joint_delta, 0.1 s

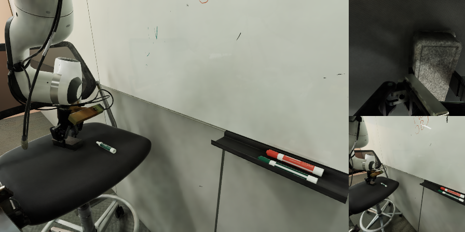R joints 4 55 30 -108 -28 158 -55, 481 400 -101, -8 25 -97, -97 -23 2, 51. Camera 163 -375 301, 75 54 -38, 58 -81 -1

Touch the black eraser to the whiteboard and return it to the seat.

R510508491507488515513460
